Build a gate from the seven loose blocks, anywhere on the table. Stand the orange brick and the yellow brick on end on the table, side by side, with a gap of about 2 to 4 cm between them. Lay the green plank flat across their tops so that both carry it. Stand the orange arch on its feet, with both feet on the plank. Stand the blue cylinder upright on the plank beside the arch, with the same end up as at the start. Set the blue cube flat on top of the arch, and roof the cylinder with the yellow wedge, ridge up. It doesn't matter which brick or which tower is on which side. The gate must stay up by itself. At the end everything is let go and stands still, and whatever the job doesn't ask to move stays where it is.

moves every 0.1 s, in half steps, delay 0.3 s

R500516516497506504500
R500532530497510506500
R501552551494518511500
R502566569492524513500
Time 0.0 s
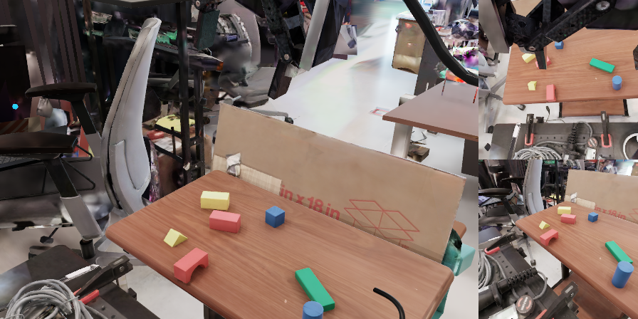C527 R498531350477594524426467559088e407458282

R503574577492526515500
R503556561492520511500
R503556561492522511500
R505556563492524511500
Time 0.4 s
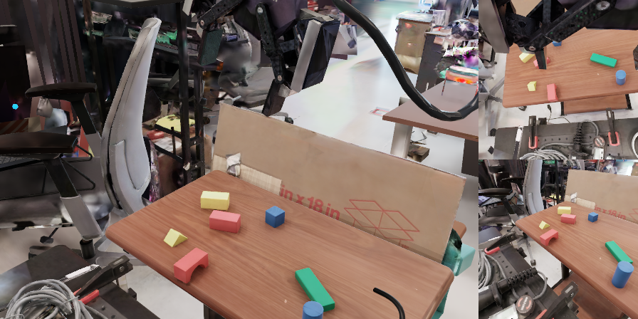C527 R498538357474594523433465566088e410457286

R504562569492528511500
R504550557495522509500
R504554559493522509480
R503558563492524511480
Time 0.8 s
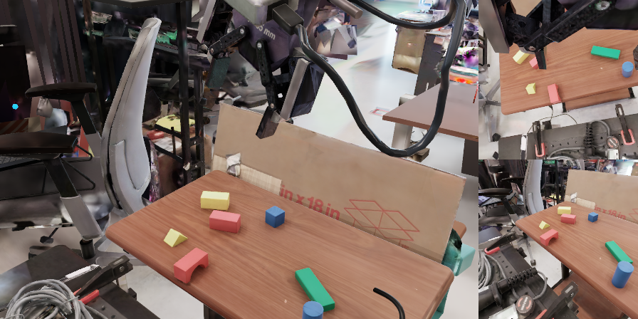C527 R498547365470593522442464573088e416455293

R504564571490526513483
R504550557492520511492
R507554560490520511500
R511554564490524511500
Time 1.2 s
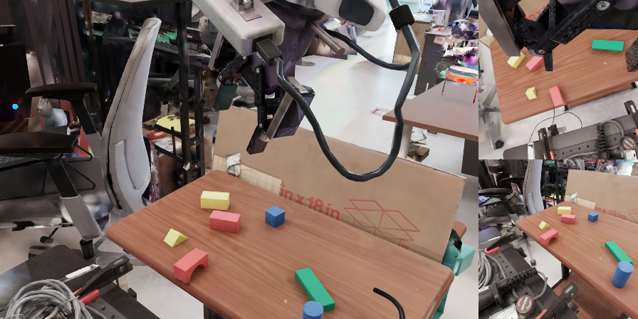C527 R497555373467592521452464580068e422454299

R511560574488526512500
R511548560491520509500
R511552564491520509500
R512556568488522510500
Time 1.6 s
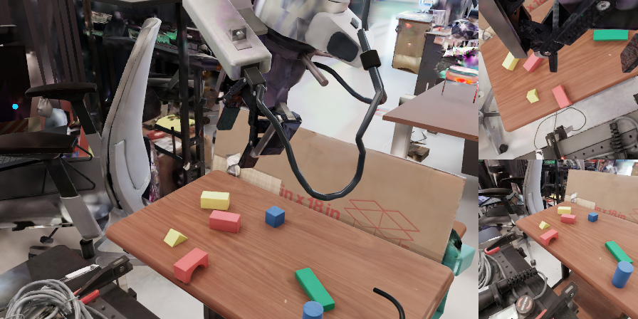C527 R497564381464591521462465586068e428454307

R511562574488526512500
R511548562491520509500
R513554565488522510500
R512558568488524510500
